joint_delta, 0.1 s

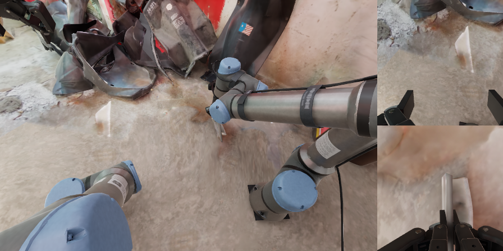R joints -49 -92 -128 -51 91 34, 386 -176 68, -3 0 -100, 11 -99 0, 7. L joints -67 -60 -90 -99 99 21, 324 388 513, 25 27 -93, 10 -96 -25, 87. Camera -110 6 749, 56 -5 -83, -4 -100 3

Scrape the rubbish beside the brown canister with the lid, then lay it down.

R481508493498499468493 L500500500500500500501
